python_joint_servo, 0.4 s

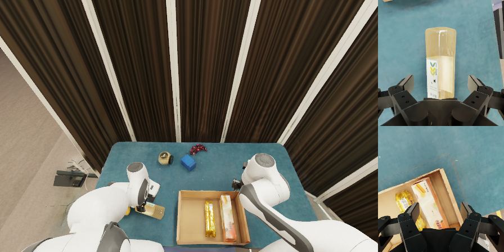R joints 33 -47 -30 -164 -25 121 -3, 310 -224 247, 3 1 -100, -30 -95 -1, 66. L joints 1 -22 9 -173 6 143 62, 267 288 116, -14 -2 -99, -97 22 13, 85. Camera -52 29 1120, 68 5 -73, 7 -100 0
right.servo_j([0.582, -0.821, -0.526, -2.870, -0.439, 2.108, -0.051])
right.gripper.move(0.066)
left.servo_j([0.026, -0.378, 0.151, -3.013, 0.100, 2.501, 1.078])
left.gripper.move(0.085)

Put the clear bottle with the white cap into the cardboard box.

right.servo_j([0.546, -0.765, -0.627, -2.764, -0.475, 2.054, -0.108])
